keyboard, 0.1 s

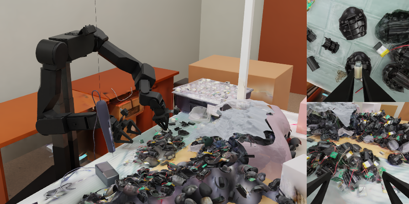R -86 719 1496, 88 35 -33, -34 -3 -94, 99. L 64 768 1705, 32 95 5, -29 15 -94, 14. Camera 804, 0 34 94, 100 0 0

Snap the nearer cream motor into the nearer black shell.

L> f2 x14
